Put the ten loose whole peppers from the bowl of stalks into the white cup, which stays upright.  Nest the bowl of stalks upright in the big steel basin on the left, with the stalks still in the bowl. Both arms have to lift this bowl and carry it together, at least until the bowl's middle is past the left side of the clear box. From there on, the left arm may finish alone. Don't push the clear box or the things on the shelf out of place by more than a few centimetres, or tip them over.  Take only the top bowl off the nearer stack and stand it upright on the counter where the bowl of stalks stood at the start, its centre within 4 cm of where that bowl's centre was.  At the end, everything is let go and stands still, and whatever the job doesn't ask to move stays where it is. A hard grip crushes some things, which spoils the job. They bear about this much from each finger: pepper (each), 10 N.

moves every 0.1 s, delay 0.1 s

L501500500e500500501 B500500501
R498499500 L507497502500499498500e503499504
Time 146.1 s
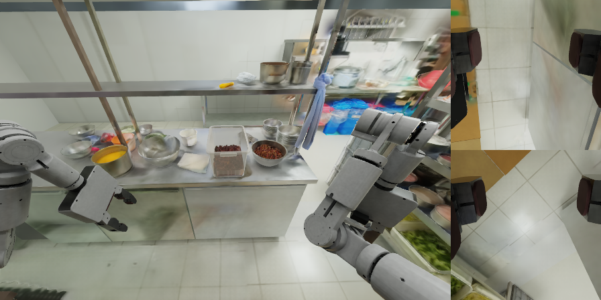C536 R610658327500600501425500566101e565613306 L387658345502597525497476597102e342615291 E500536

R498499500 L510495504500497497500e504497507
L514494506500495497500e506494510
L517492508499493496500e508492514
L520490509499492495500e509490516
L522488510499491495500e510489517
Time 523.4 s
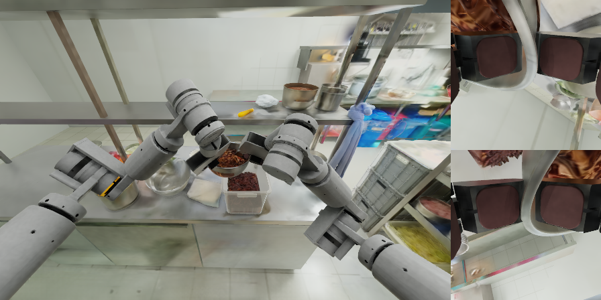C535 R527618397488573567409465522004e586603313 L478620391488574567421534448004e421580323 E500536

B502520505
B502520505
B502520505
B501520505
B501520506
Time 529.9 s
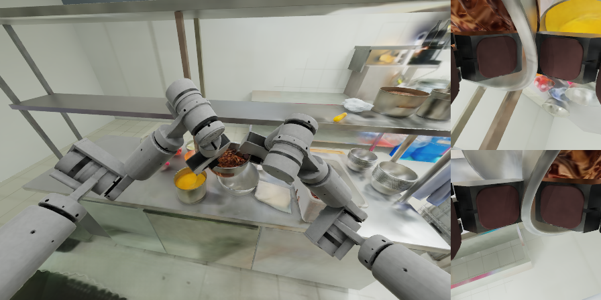C535 R525619401487573567409465521004e585605317 L477622394488574567422534448004e420582326 E500536

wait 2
R501504500500502500500 L501505504500502500500
R502509501500504500500 L502509507500504500500
R501511501500505500500 L501511508500505500500
R502512500500505500500 L502512508500505500500
R502512500500504500500 L502512509500504500500
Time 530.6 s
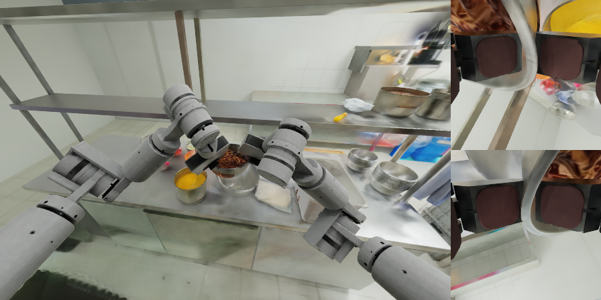C535 R527622401492573568410465527004e584606316 L478625397492573568419535453004e417584326 E500536

R502511501500504500500 L501512509500504501500
R502509500500503501500 L501509506500503501500
R502508500500503500500 L501508506500503500500
R502510501500504500500 L502509508500504500500e486503502
R502510502500505500500 L502510509500505500500e486503502
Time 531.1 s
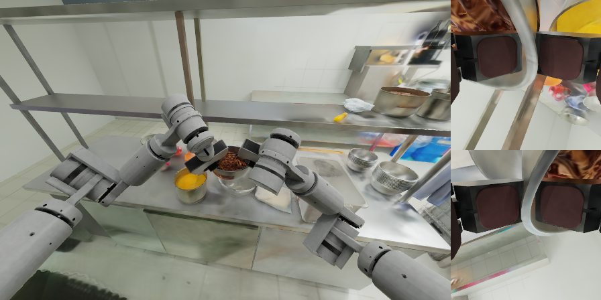C535 R528627401496573568412464533004e584609314 L479630401496573568416534458004e412589326 E500536

R502510502499505500500 L501510510500504500500
R502510501500504500500 L502511510500504500500
R502510501500504500500e502500500 L503511509500505500500
R502509501500504500500e503498501 L501509507500504500500
R504506504 L502507508
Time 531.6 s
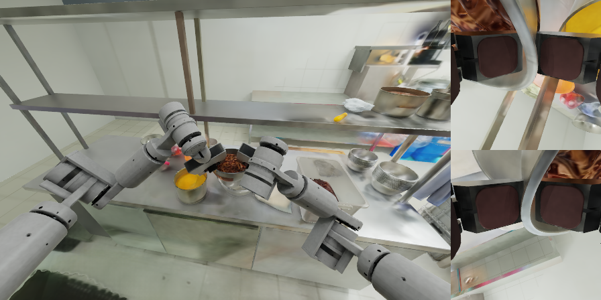C535 R529633402502573568416465540004e583610313 L481636406502573568413534466004e406592326 E500536

R505507507500502500500 L505507510499502500500
R506507508 L506507511
R505507508500502500500 L505507511500502500500
R506507508 L505507510
R506507507500502500500 L505508510500502500500
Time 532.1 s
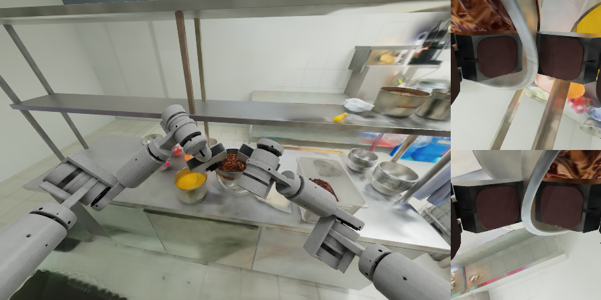C535 R531636406504573568417464543004e584610313 L483639412505573568412535469004e405593326 E500536

R506507507 L505508511
R503505505 L503505506
R504504507 L503504506
R506504510 L506504510
R507504511 L508504511
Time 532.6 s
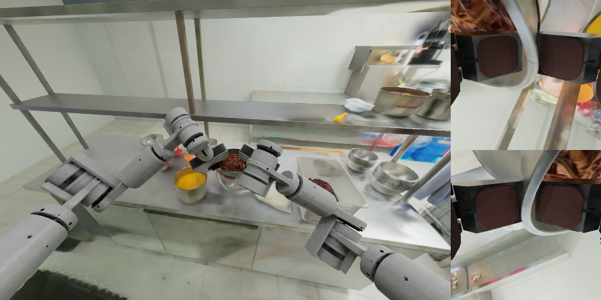C535 R534639410505573568417464544004e586611313 L485642416506573568411535470004e406594325 E500536

R508505511 L508504511
R508505511 L507505511
R508505511 L507505511
R508504511 L507505511
R506503508 L505503508
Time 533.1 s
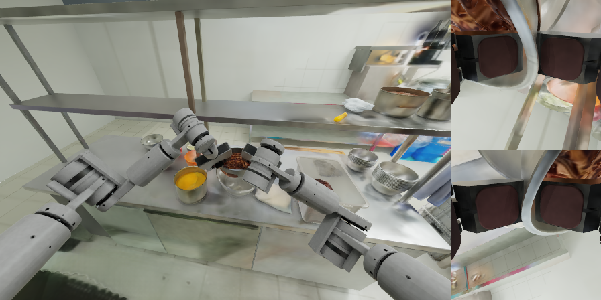C535 R538641415505573569417465544004e590611314 L489645422506573568411535470004e410593325 E500536

R504506507 L504506506
R504510507 L504510506
R505511507 L504512506
R505512506 L504512506
R504511506 L504511506
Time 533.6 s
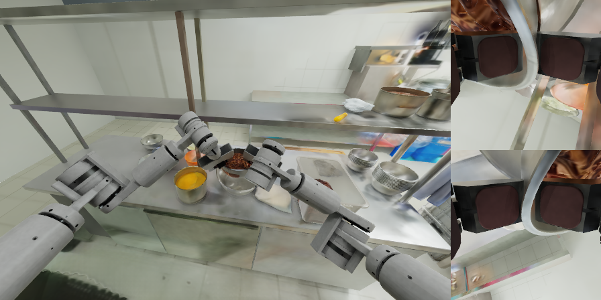C535 R540646419505573568417464544004e592613313 L491649426506573568411535470004e412594324 E500536

R503511503 L503511503
R502511501 L501511501
R500511500 L500511500
R500510501 L501510500
R501509501 L501509500
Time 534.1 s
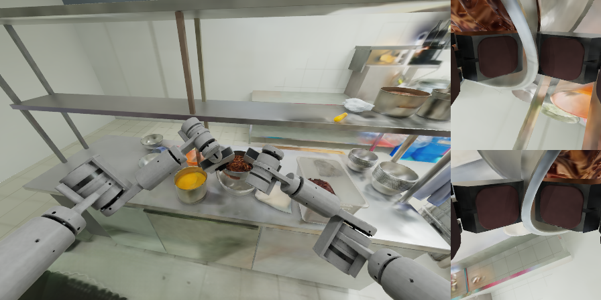C535 R541651421505573568417465544004e594615312 L492655428506573568411535470004e413596323 E500536

R501508500 L500508500
R500506500 L500506500e502508496
R500506500 L500506500e503509496
R500506500 L501506499
R500505499 L500506499
